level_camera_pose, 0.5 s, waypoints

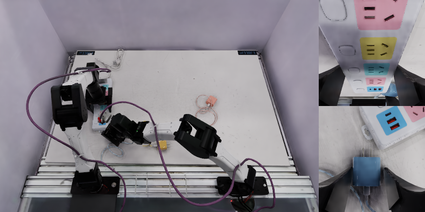R -245 941 412, -74 59 32, 40 1 92, 52. L -316 939 546, 3 100 0, 100 -3 7, 80. Camera 962, -2 86 52, 100 3 0
R439735353426559532540501592052 L421735387503600500600497507080

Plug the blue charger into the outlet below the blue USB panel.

R438734353425558532540500592051 L421735387503600500600497507063
